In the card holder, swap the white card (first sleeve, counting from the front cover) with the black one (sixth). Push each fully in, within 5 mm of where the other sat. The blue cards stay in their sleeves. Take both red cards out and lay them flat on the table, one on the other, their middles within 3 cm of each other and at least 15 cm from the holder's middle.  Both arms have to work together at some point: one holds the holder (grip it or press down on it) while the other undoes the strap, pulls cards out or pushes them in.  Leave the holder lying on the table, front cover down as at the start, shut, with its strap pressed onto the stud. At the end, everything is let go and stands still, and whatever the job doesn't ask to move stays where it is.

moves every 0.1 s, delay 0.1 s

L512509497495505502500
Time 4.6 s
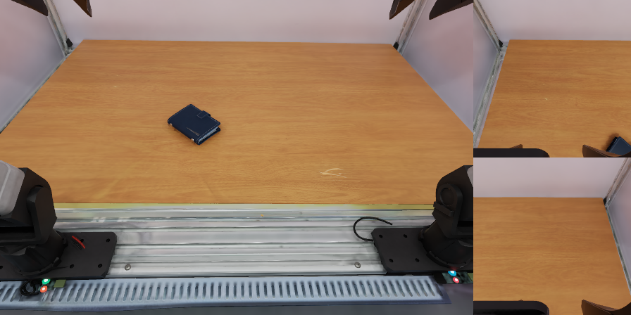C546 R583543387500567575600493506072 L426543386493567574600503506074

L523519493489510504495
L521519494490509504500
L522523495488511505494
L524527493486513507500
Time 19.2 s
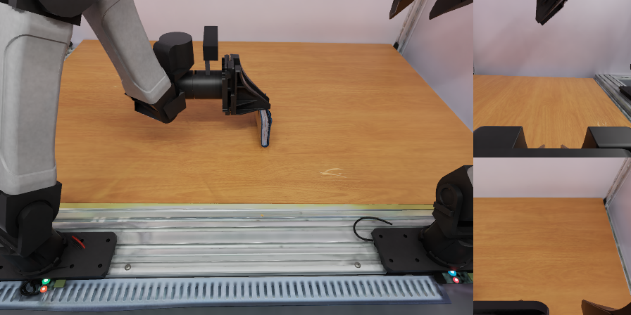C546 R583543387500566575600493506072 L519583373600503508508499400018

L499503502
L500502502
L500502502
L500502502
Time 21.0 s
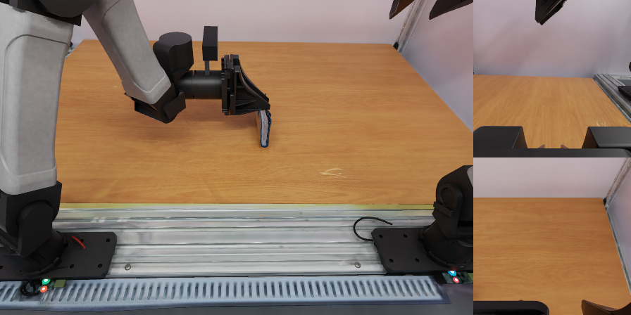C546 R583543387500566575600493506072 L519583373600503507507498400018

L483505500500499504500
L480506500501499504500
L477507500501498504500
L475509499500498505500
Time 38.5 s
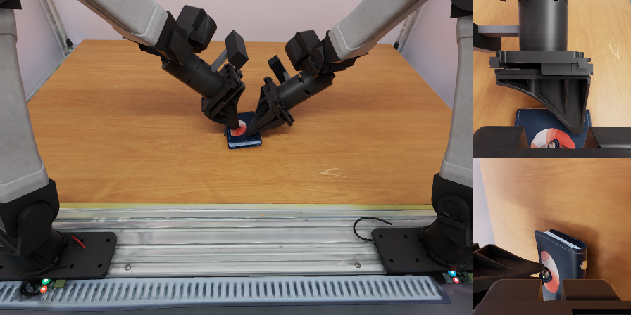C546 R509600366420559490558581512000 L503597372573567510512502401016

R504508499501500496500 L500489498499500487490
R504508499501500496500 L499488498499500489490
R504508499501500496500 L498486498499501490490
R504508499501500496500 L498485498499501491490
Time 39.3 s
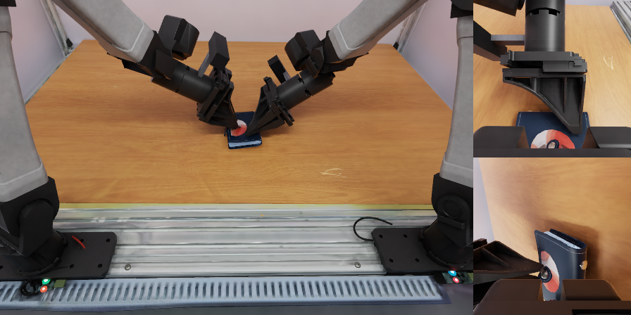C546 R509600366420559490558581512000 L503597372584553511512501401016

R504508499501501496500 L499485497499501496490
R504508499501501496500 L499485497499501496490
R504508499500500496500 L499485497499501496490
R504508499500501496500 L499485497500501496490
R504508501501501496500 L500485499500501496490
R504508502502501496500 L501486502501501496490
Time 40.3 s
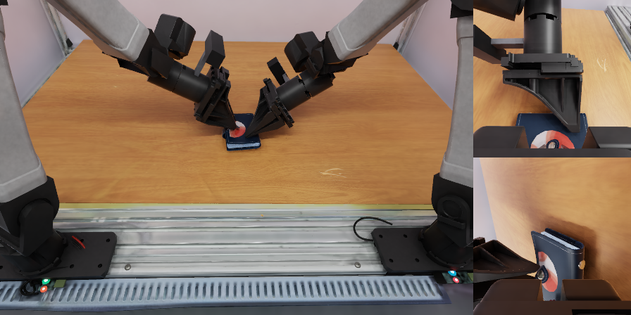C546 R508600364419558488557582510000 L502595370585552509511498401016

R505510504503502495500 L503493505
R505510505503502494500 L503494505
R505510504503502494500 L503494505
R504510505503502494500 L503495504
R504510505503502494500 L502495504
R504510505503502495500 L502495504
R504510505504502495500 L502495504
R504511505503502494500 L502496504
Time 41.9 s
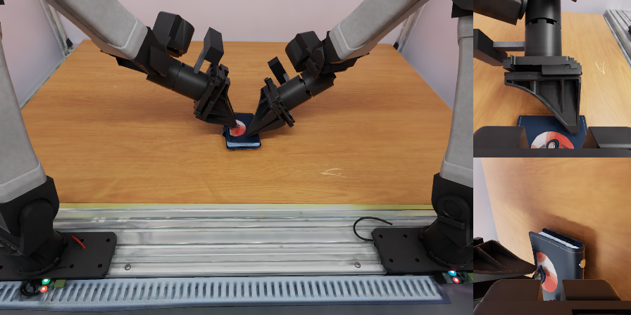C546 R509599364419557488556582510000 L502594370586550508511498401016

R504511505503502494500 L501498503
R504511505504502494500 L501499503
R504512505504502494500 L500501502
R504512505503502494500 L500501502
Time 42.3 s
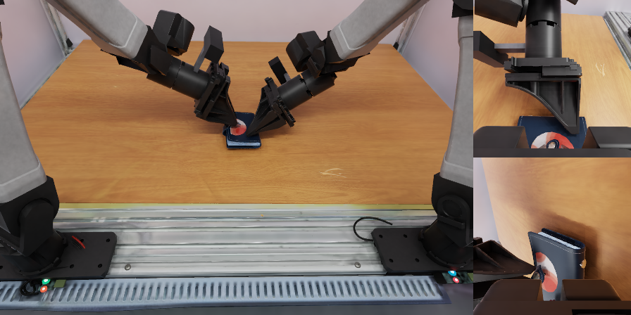C546 R509599365419557488556582510000 L502593371586550508511498401016

R504512505503502494500 L500501502
R504512505503502494500 L500501502
R504512505503502494500 L500501502
R504512505503502494500 L500501502
R504512505503502494500 L500501502
R504512505503502494500 L500501502
R504512505503502493500 L499501502
R504512505503502494500 L496501503501499502490
R504512505504502494500 L493501503501499503490
R504512505504502494500 L491500503501500504490
R504512504503502493500 L488500504501500504490
R504513504503502493500 L485501503501499506514
R503513504503502493500 L483503502501498507500
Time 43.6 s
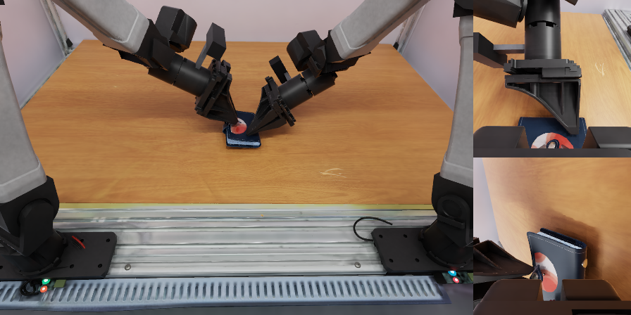C546 R509599365419557488556582510000 L502592371585552507509498400016

R503513504503502494500 L482504502501498509515
R501507503502500497500 L482515492495498511500
R501508503502500497500 L477522480489499519500
R500507503502500497500 L472519477487499524500
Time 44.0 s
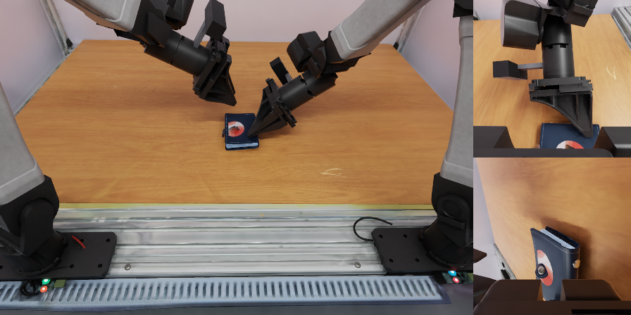C546 R510600365420559489558581510000 L500584377583555514511508401031

R502504502502500497500 L472506483491499526508
R503502501502500497500 L475497487495500526508
R503498501503500497500 L481507487490494520500
R504496500503500497500 L485521487485488515500
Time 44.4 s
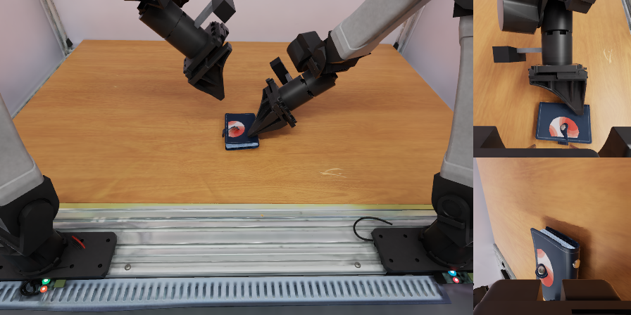C546 R510600365420559489559581509000 L495577376569572513512507401040

R504496501503500497500 L486532484478482512492
R503496502504500498500 L488537479473478511492
R501492502504500499500 L490538478471477510500
R501489502504500499500 L491541477469476510500
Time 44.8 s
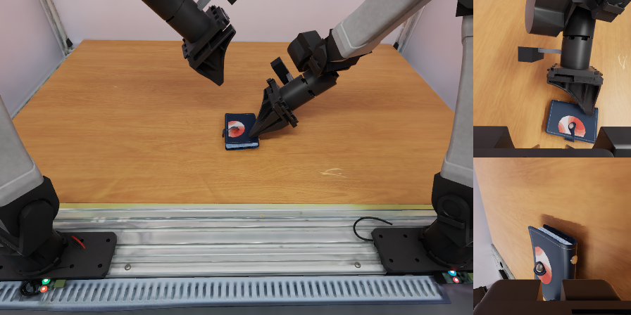C546 R511600364422561489560579509000 L494573379563575521526505404031

R500485502504500500500 L491543477468476510494
R499481503504499501500 L491543477468475510494
R511478508504499502514 L492542477470476509494
R523473514505499503506 L492541477470477509500
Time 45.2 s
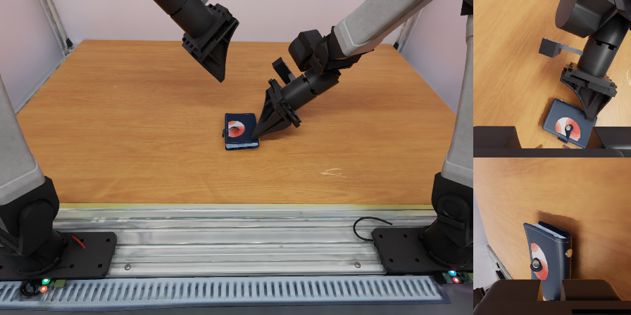C546 R513600363424564488564577507000 L494572381557579523547491412025

R522472519507498505505 L492541477473482509500
R525471526510498506500 L492542477473482509500
R523463531513497509507 L492542477473482509500
R517461532514497511507 L492541477474484509500
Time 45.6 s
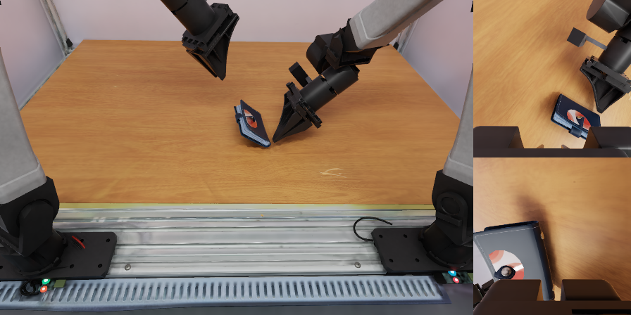C546 R525600362429568484569572500001 L495572382553582523561482423021

R517459535516497512507 L492541477474483508495
R519458534514496512505 L493540478473482508495
R515459533514497512505 L492541477474483508500
R517461535515497513505 L492541478474483509500
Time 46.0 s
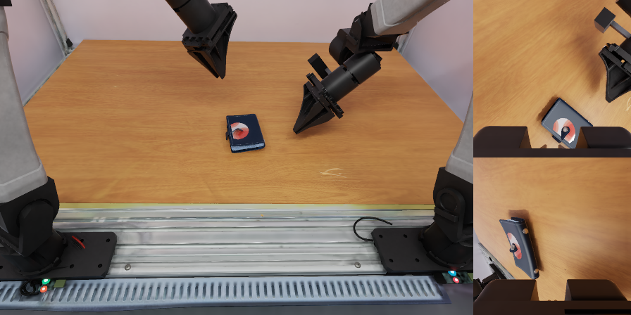C546 R536596366429569485570572501004 L495572382549584522572475435015

R518464532513497512505 L491541478473482509500
R517467532513498512500 L492540480474483509500
R515470533514498511500 L491540479475485508493
R510470530513498511500 L491540479477486508493
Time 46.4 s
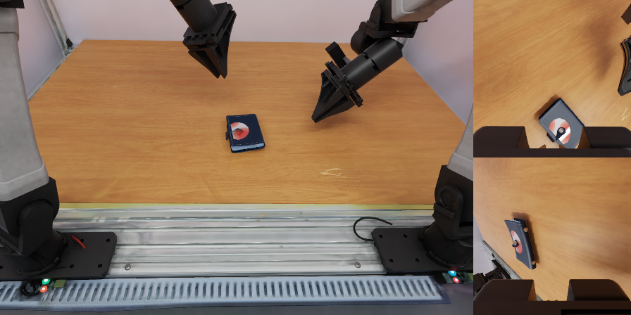C546 R546591369428568484569573502006 L495572383545587521580470448014

R507472530513499511500 L491540478478488508500
R505473529513500510500 L491540478478489508500
R502474527512500510500 L491540478479491508500
R501475526512501510500 L491540478479492508500
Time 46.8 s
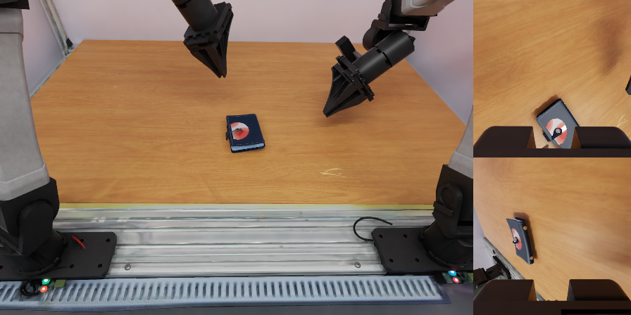C546 R551589371428567484567574505006 L496572383543588520585468457009

R500476526512501509500 L491540478480493508500
R498476525511502509500 L491540478481494508500
R495477525511502509500 L491540479477489508500
R493478524510502509500 L491540479474483509500
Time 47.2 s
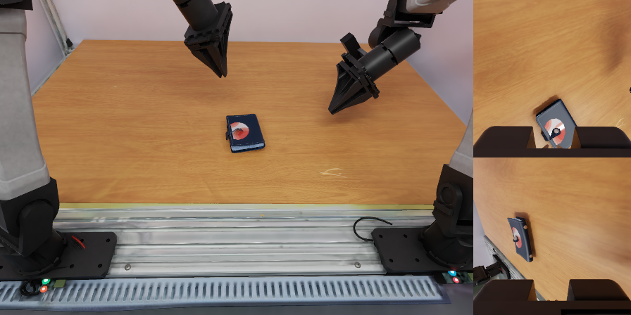C546 R554588372427567484567574507006 L496572383542589519587467463009

R492478523509502509500 L491540481472479509500
R492478523509502508500 L491539482471476509500
R492477523510503508500 L491538483470475509490
R492480519508503508500 L491537484470474509490
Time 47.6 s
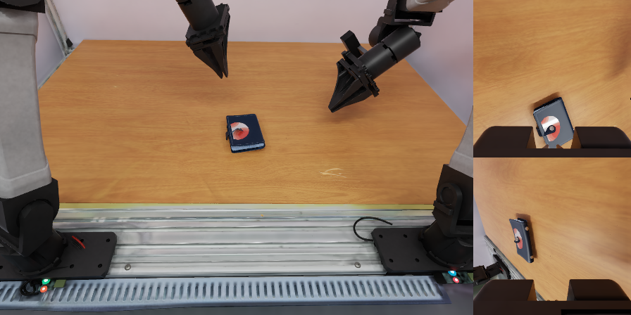C546 R554587374427566485566575508006 L496572383538591514592465481005

R493484512505502507500 L490538483474480508500
R495487508504502505500 L490538483479486507500
R497491505503501503500 L490538481481492507500
R499495502 L489538481482494507500
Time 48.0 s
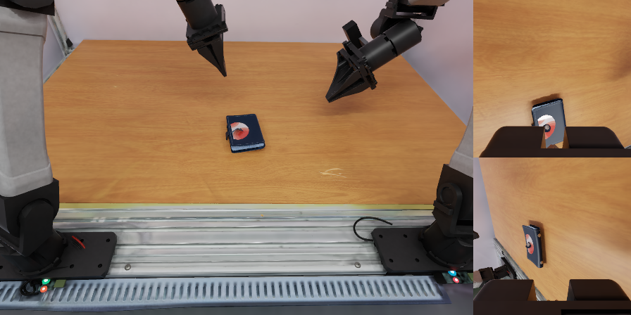C546 R552584377422562489561578510006 L496572385536592512593464499000

R500496501 L489538481482495507500
R500497501 L489539481483496507500
R500497501 L490535483485497506500
R501498500 L493526485489498505500
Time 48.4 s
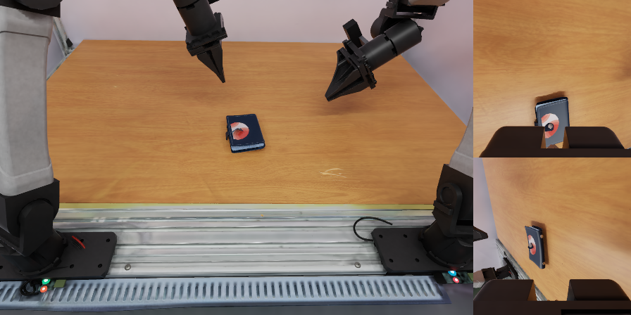C546 R551584378422561490560579511006 L495577383533594506594467505000

R501498500 L496514490493499503500
L499504495
L500501497
L500501498
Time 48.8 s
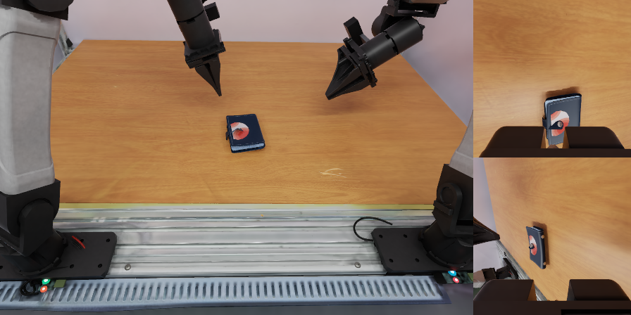C546 R552583378422561490560579511006 L494582380530595500595470509000

L500500498
hold
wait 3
R486505498 L501500499503505498514
R472509496500499499500 L501501498506509498507
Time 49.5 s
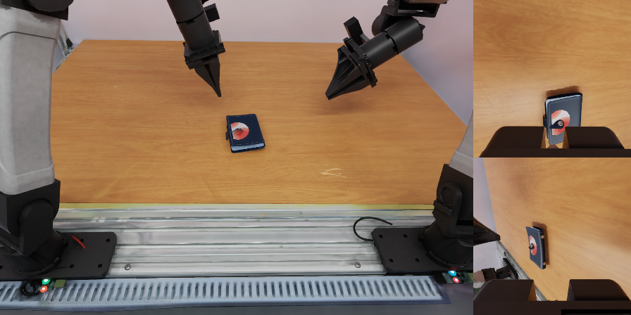C546 R552583379422562491561579512006 L493582380530596499595471509001

R461512490497498500500 L500501498509512497500
R454515480492498500500 L500497499511515496500
R455518479491499500500 L500492499513516495507
R458516479490500500500 L502487500515517495500
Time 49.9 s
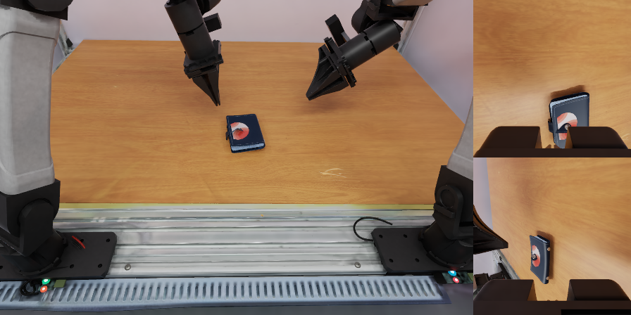C546 R540586380422563493560577520006 L493587379530595499595470500003

R459515480490501500494 L502485500515517495505
R460516481491501499494 L503486499515517495500
R464516480490501498500 L504487498513516495500
R474514481490501498500 L504487498511514496500
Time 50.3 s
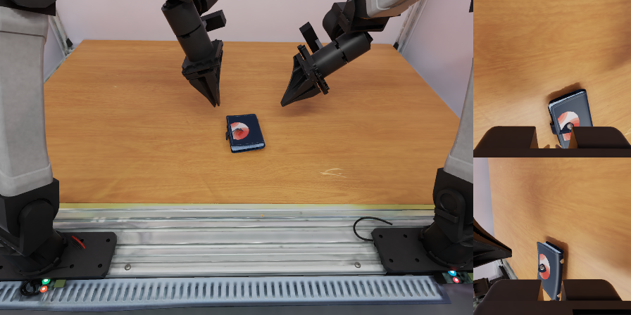C546 R526589378422562492559578520000 L492587378534594504593467484007

R487513483491501498500 L504488499513516495505
R496514486492501498500 L504489499516520494505
R499514487493501498500 L503489497518523494505
R499514487494500498500 L504489496519524494500
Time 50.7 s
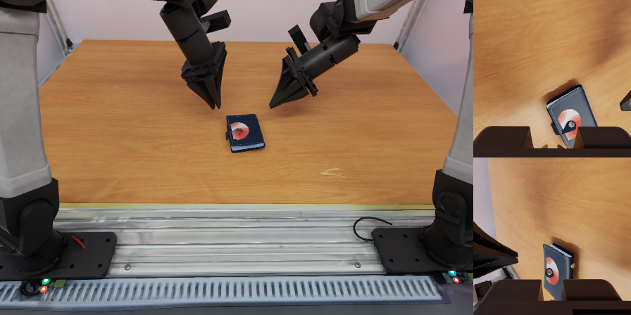C546 R521589377422561491560578517000 L492588377538592507589466469012

R500514486494499498500 L504489496519524494505
R500513487494499498500 L504489496519525494500
R500511489495499498500 L503490497519525494506
R499509492496499499500 L503490497519525494500
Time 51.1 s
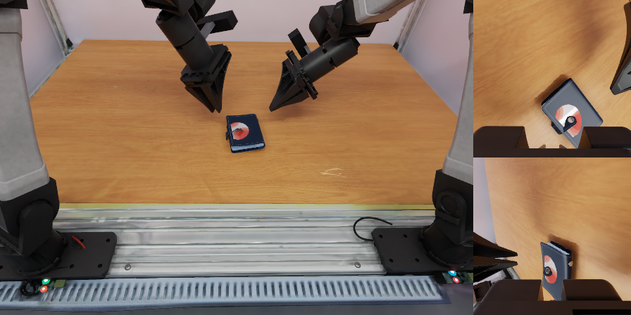C546 R521590376422562490560578516000 L492589375544589511578468447017

R500507495497500499500 L504490497519525494506
R500506497 L504490497519525494500
R500505499 L505490497519525494505
R500504499 L505490497519525494500
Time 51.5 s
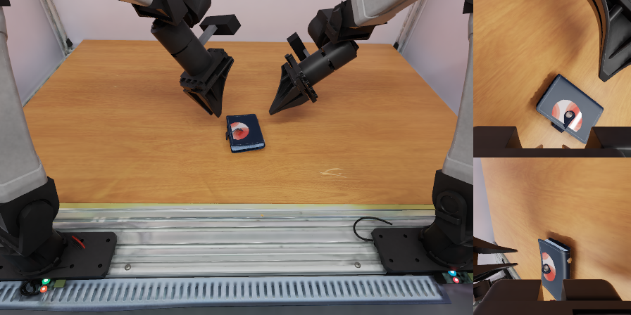C546 R521591374423562489561578514000 L492590373550586513565472430023

R500503500 L505490497520525494506
L505490497520526494500
L505490497520526494505
L506490498520525493500
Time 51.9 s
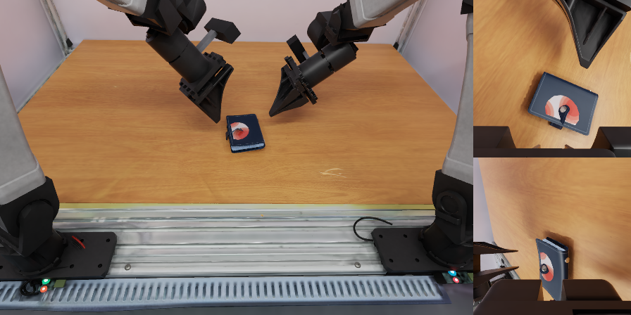C546 R521592374423562488561578513000 L492591370557581512545482412030

L506490499520525493505
L505490499520525493500
L505488501516518494500
L505487503513512495500
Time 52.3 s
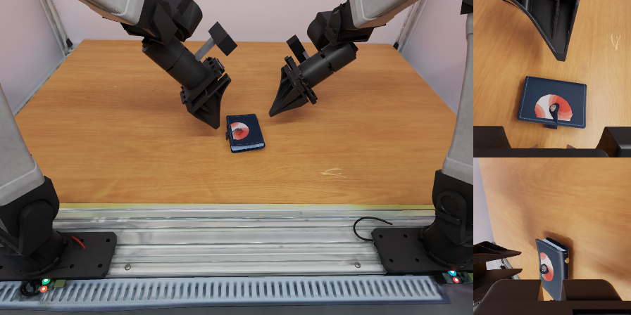C546 R521592374423562488561578513000 L492593368564577509524492403034

L505486504510507496500
L504486504508505497500
L504486504507503497500
L504486504507503498500
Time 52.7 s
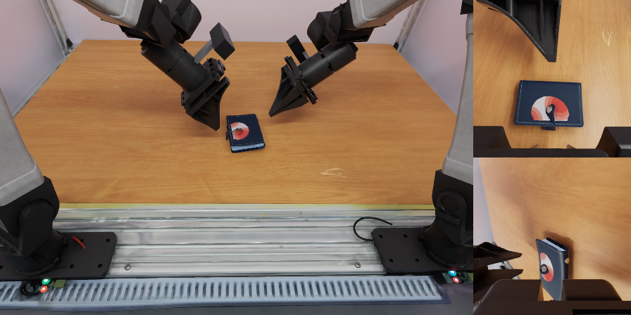C546 R521592374423562488561578513000 L492592367566575508517496402034

L503489504505502498500
L501494503503501499500
L501498502
L501498501
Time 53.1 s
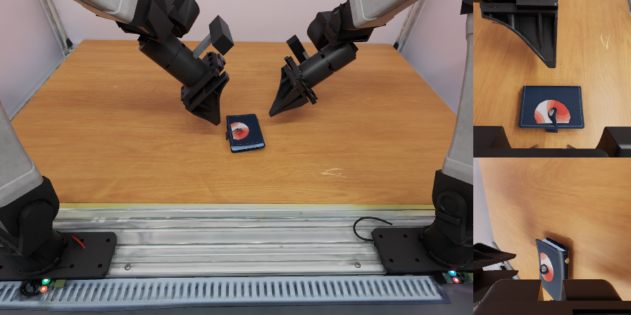C546 R521592374423562488561578513000 L493590368567573510515500401034

hold
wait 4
R491503498 L508504501
R481507495 L517509501
R474511490 L522514499
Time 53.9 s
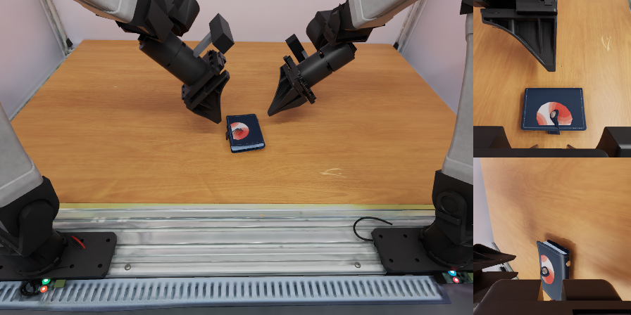C546 R520593375422562489560578516000 L494589369568572512515503401034

R473513487495501499500 L523522496496499503500
R484512491495502498500 L513522497495498504500
R495510495495503498500 L505516500496497503500
R502509499497503499500 L502508504498497502500
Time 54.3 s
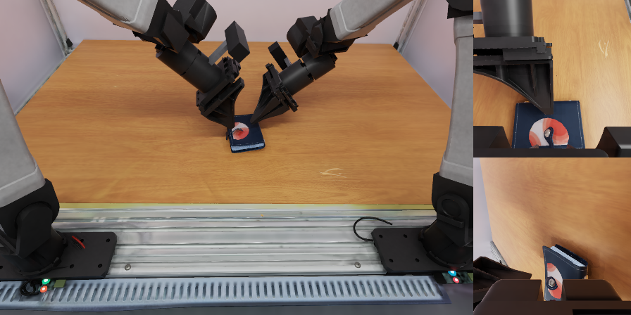C546 R511596371422562488560578516000 L501592368569572510512503401034

R503509500498502499500 L501508504497497502500
R503507500 L505514503497497503500
R503504500 L509518504497498502500
R503502501 L510517503498498502500
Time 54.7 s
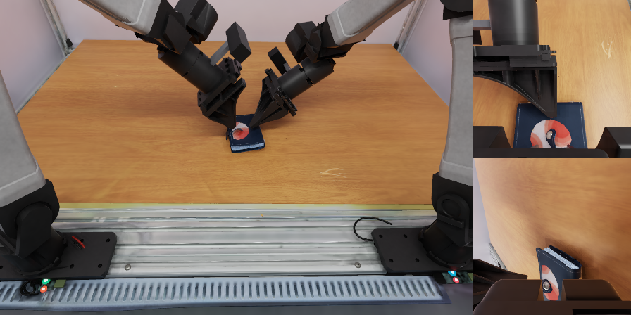C546 R511598371423562488561578514000 L501593368569572511513502401034

R502503501 L507514502
R502505501 L505511502
R502507501 L503513501
R502508500 L501516500498499502500
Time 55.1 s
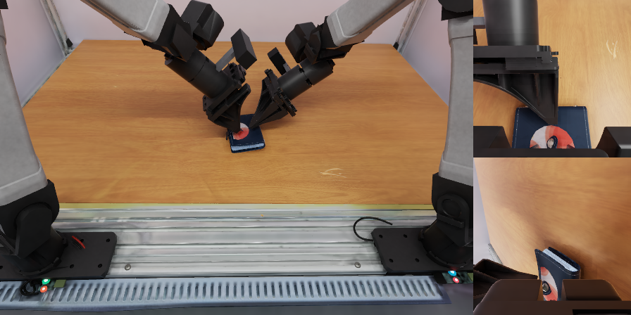C546 R511599372423562488561578515000 L504596369569572512514503401034

R502509500 L500515498497499502500
R501509500 L499513497497499503500
R501511500 L499511497497499503500
R502513500 L499511497497499502500
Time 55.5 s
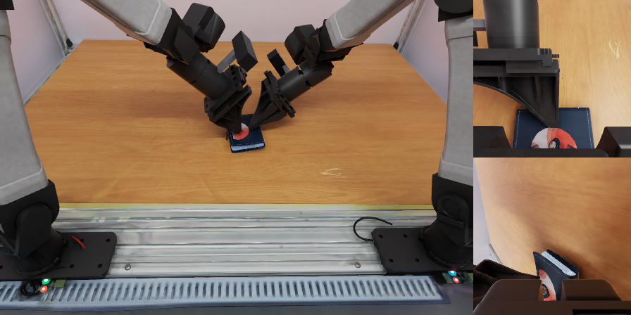C546 R511600372422561488560579514000 L504597370569572512514503401034

R503513499 L499511497497499502500
R504513499499501497500 L499511497497499502500
R504512499499501497500 L499509497
R504513499499501496500 L499508497
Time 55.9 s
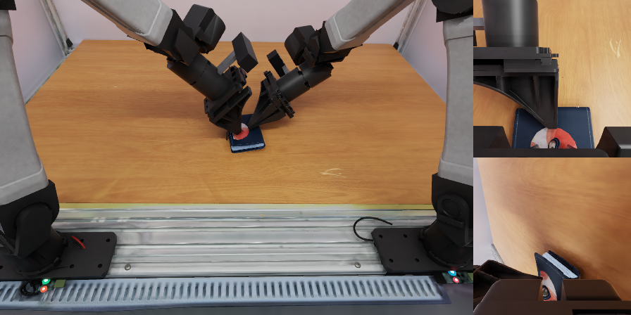C546 R510600372421560488558580514000 L504597370568572512515502401034

R504513499499501496500 L499508497
R504513499499501496500 L499508497
R504512499499501497500 L499508497
R504512499499501497500 L499507498
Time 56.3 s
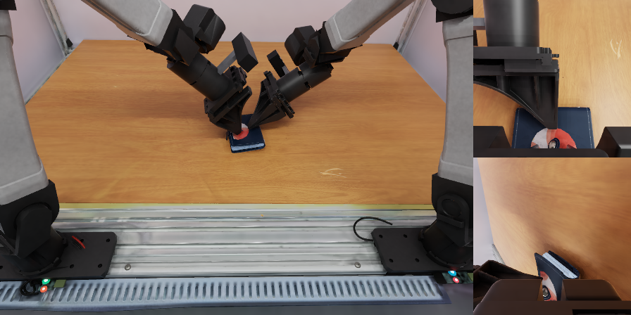C546 R510600372421560488558580514000 L504598370568572512515502401034

R504512499499501496500 L499508497
R504512499500501496500 L499507497
R504512499500501496500 L499508497
R504512499500501496500 L499507498
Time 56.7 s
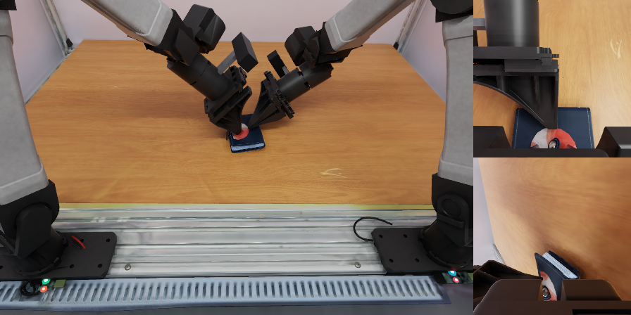C546 R510600372420559488558581513000 L504598370568572512515502401034

R504511499500501496500 L499507497
R504511499500501496500 L499507497
R504512499500501496500 L499507497
R504511499500500496500 L499507498
R504512499500500496500 L499507498499501502492
R504511499500500496500 L499507498499501502492
R504511499500500496500 L499508497499501502495
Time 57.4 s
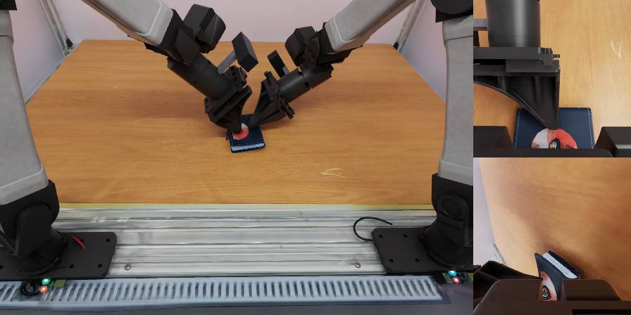C546 R510600372420559488557581513000 L504597370568572512515502401027

R504511499500500496500 L498507497
R504511499500500496500 L498507497
R504511499500500496500 L498507497
R504511499500500496500 L498507497499500502493
R504511499500500496500 L498507497499500502493
R504511499500500496500 L498507496499500502494
